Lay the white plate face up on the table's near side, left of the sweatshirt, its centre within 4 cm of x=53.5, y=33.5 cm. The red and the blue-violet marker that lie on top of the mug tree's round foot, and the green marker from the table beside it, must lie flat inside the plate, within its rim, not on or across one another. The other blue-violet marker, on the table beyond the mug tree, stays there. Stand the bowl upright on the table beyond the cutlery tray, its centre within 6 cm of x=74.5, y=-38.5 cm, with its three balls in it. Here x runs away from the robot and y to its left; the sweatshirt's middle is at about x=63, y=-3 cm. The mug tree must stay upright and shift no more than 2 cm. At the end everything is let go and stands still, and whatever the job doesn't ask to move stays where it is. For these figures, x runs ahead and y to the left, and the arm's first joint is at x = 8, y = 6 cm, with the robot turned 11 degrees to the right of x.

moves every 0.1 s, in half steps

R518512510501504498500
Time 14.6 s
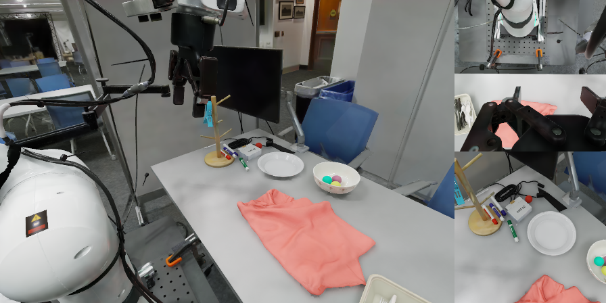C530 R476540354479597490445497583089e402482284

R538526518502508499500
R571548534505516497495
R595564544506524495495
R612578551506528495492
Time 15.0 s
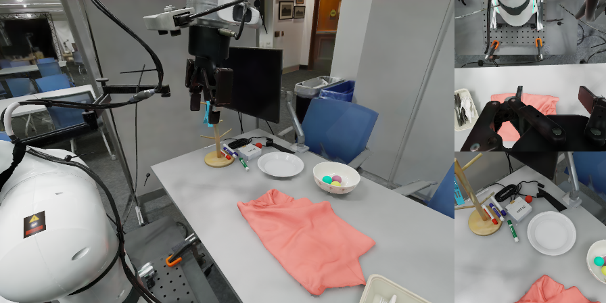C530 R486547359482598494450496586083e406479288

R621582556507530498500
R624584559507532498493
R624582561509534498500
R623580564509534498494
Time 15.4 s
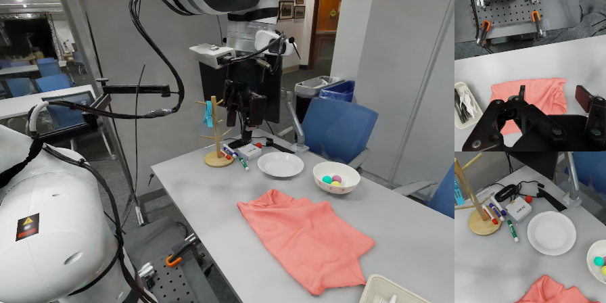C530 R503560367484599499462495592076e418474298

R624574567511534497500
R627572570511534497493
R628572568511534497500
R630574569511534499493
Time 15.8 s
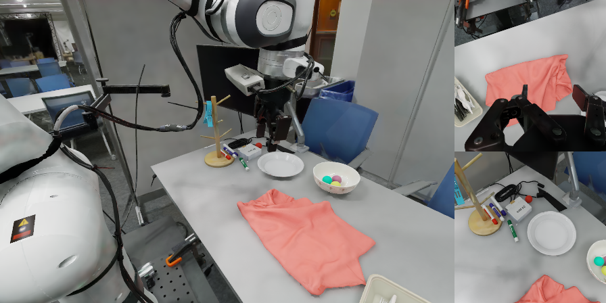C530 R521572375488599506476491597069e433472307

R630576569509534498500
R632578569509534498493
R633578572511534497500
R635578572511534497494
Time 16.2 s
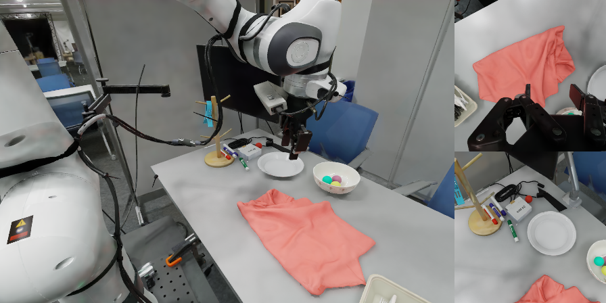C530 R539584384493599512490487599062e450474316

R635578570511534497500
R635578570511534497493
R635580570511534497500
R638582569511532497493
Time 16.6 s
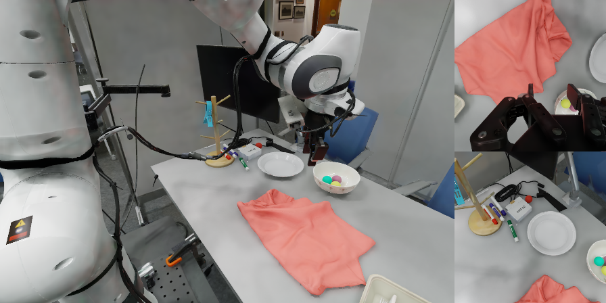C530 R557596393498598517505483598055e466480325

R638582569511532497500
R638582569511532497493
R636582568509532497500
R630584567509528497500
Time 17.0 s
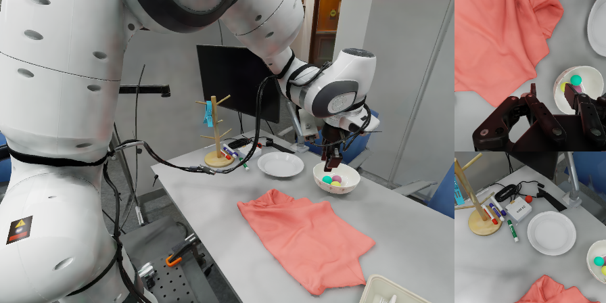C530 R575608401503598521518479596048e481491332

R624584567509526497500
R614586564507520498500
R607586560507518498500
R598584555505512497500
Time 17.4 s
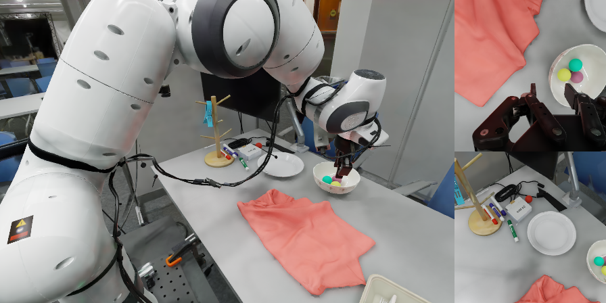C530 R587619407506597523526476594048e492503338

R591584551505510497500
R578572545502508499500
R566560537502506499500
R546536527
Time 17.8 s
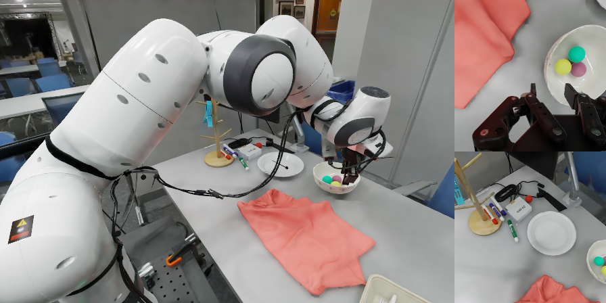C530 R598632413508597525528474593048e500518343

R528516519
R515502511
R508496507
R505494504
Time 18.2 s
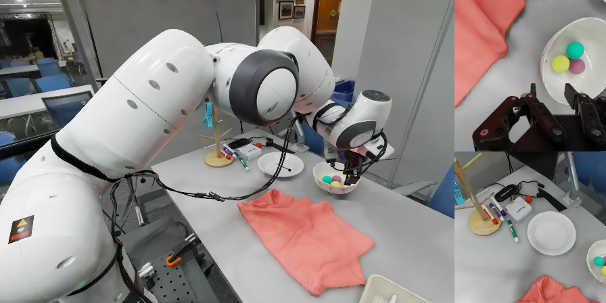C530 R601633414509596525528473592048e501522344

R502496501
hold
hold
hold
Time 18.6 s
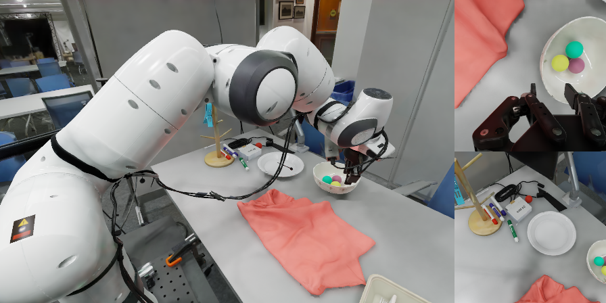C530 R601633414508597525529474592048e501523344

hold
hold
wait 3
R486512504
R473524506
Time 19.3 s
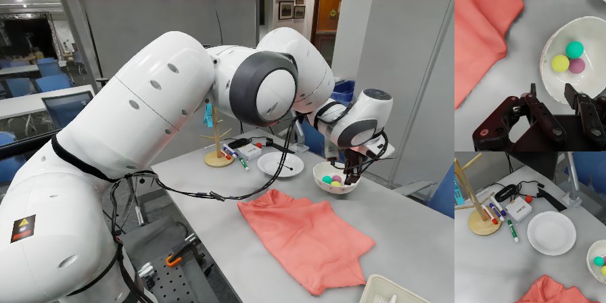C530 R601634415507597525529474592048e501523345

R467542511
R467554511
R477542508
R488540507
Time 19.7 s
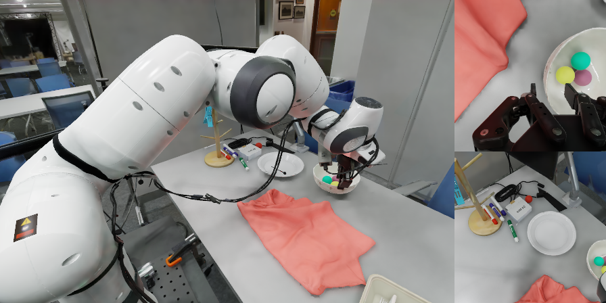C530 R596640416506597524529475592048e501525346

R496536507
R502534507
R503532509
R507522511
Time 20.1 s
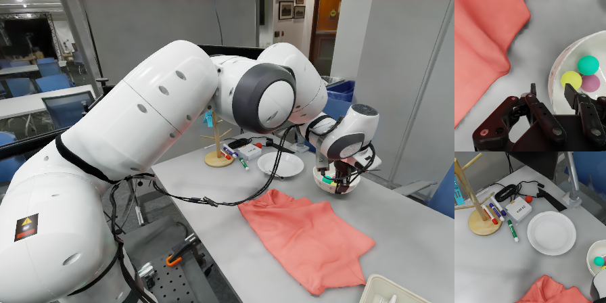C530 R595645416506597523529476593048e501528347

R509516511
R511514512
R511516512
R509518513
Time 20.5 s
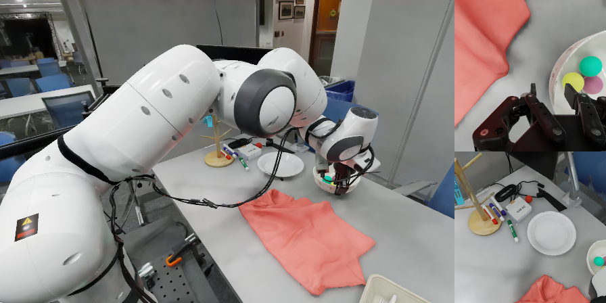C530 R596648417506597523529476593048e502530347

R509522513
R509516513
R509510511
R510504509
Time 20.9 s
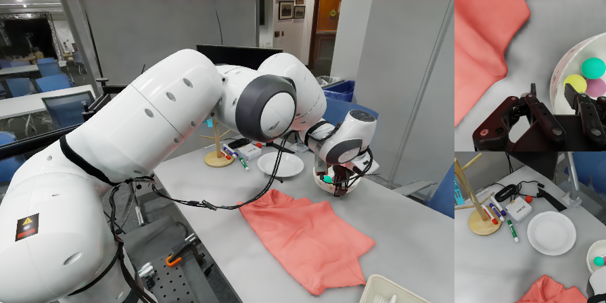C530 R596650418506597523529476593048e502532348

R508502507
R508500507
R505502506501500496460
R501502504501500498460
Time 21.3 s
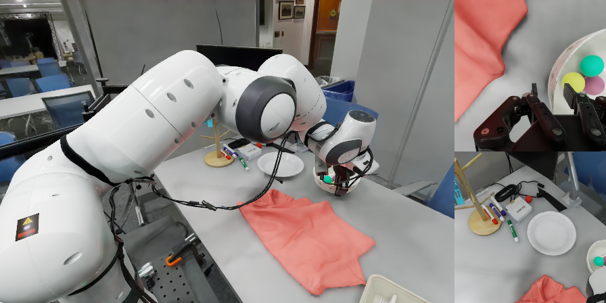C530 R597650418507597524529475592040e502532348

R499502502500500500460
R499500502500500500466
R500500500500500500476
R500498500500500500486
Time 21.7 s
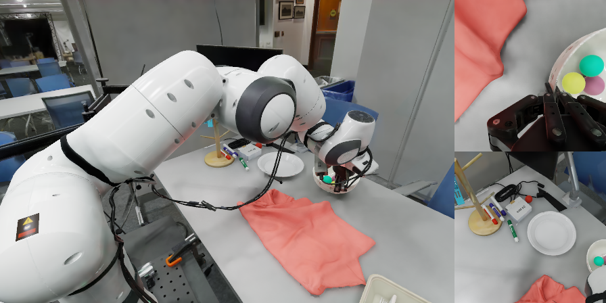C530 R597650419508597524529475592006e502532348

R500500500500500500495
R500500500500500500495
R500500500500500500495
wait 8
R501476496
R502454494
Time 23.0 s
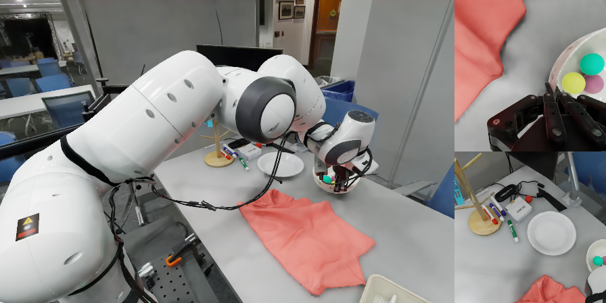C530 R597650419508597524529474592006e502532348

R504420487
R503390478
R504380447
R502384417
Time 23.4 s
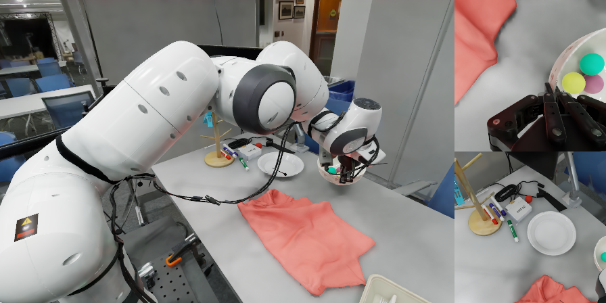C530 R601638418511596526530472591006e502527346

R503416380496498507495
R506448356496496507495
R508474344496494505495
R505488345498492506495
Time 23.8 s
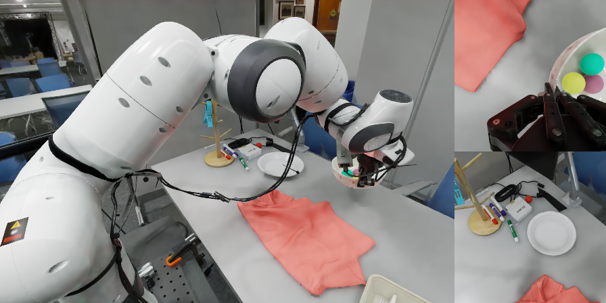C530 R607631399510596524532474591006e502519338

R505490353498492506495
R504486361501492504495
R505484368503494505495
R506482370505494506495
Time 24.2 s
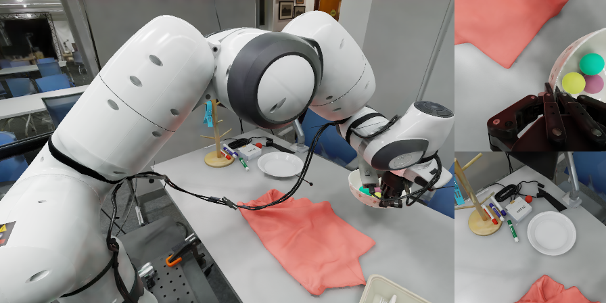C530 R613633376510597522531476592006e505517329

R506480370505494506495
R508480371505494506495
R508480371505494504495
R510480371505492504495
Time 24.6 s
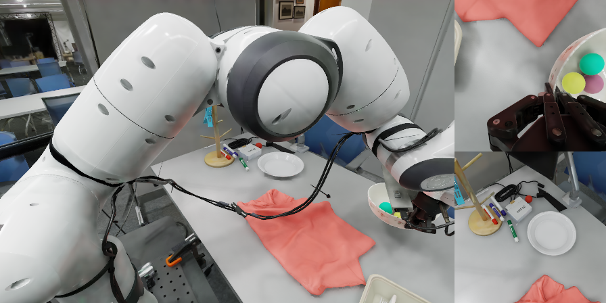C530 R618633355510597522532476592006e507517321

R514482372505492504495
R517482376505492504495
R521486381505494504495
R527494385505494504495
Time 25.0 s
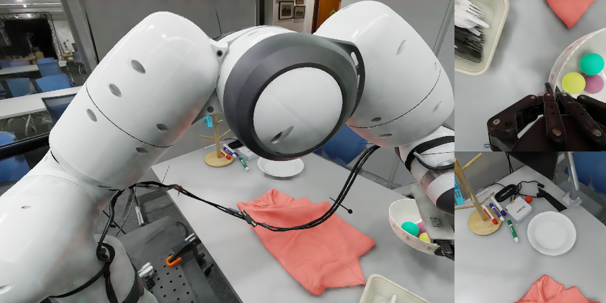C530 R622632334509597522532476592006e509517312

R526518399505494504495
R527538412506494502495
R521560437506494502495
R517574459506494502495
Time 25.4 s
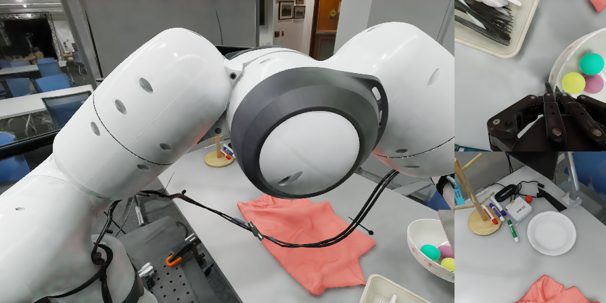C530 R625639320509597522532476592006e511523306

R513570479506492502495
R513562491504492499495
R513542498504494499495
R515528500505494497495
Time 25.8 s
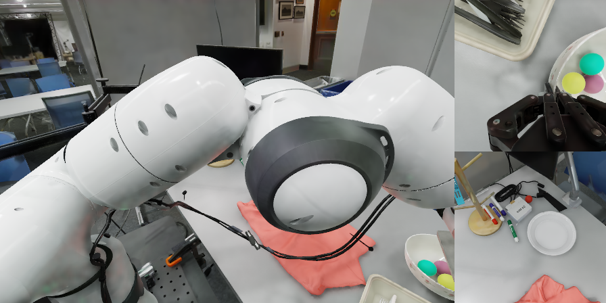C530 R625649317507597523532476592006e514531305

R514510502505496497495
R508502500503496497495
R504502501502496499495
R502502501502494499495
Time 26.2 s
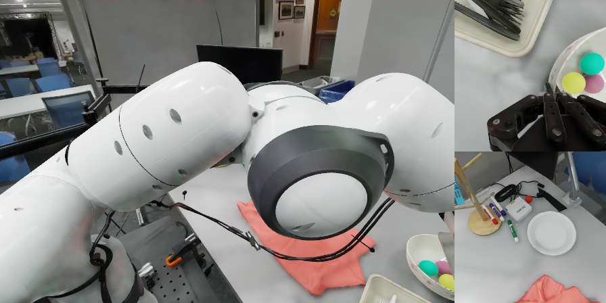C530 R626650317507597523531476592006e515533305

R502502501502494499528
R502502501502496499528
R500502500502496499527
R501500498502496501516
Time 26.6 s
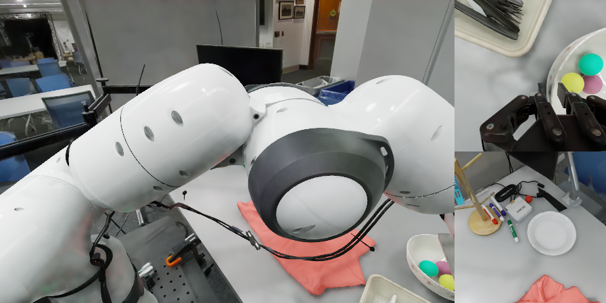C530 R626650318508597524530474592030e515533305

R499498496500498500507
R499498496
R496498499
R496498501
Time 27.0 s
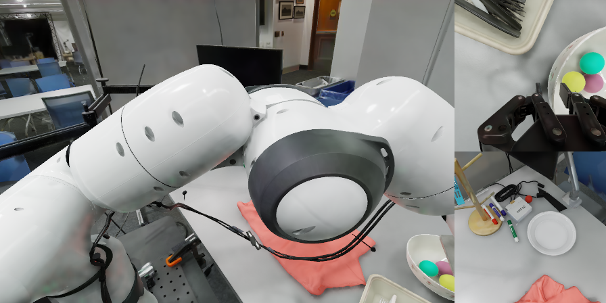C530 R627650317508597525529474592033e515534305

R496498501
R495498503
R498498501
hold
hold
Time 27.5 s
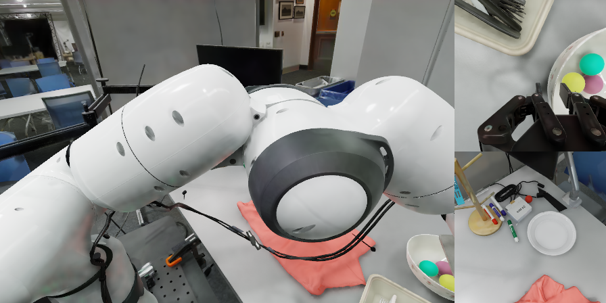C530 R627650317508597524529474592033e515533305

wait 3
R495476494
R495454490
R491422483
R484398478
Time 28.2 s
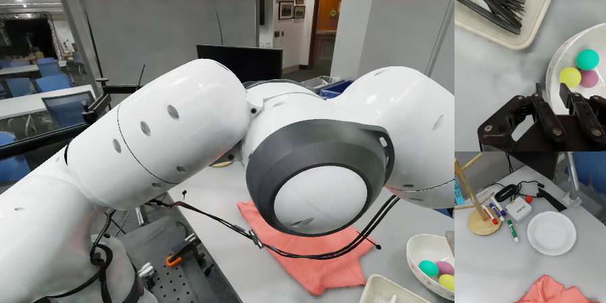C530 R628645316508597524529475592033e514530305

R464398508504496501500
R444406539508494502500
R424442584510488503500
R413472616512486502500
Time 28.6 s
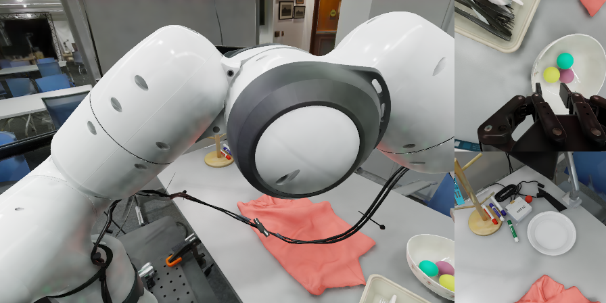C530 R624632322507596528526472592033e510520306

R407494635512484502500
R410502638511484497500
R413502635511484497500
R417500629512484495500
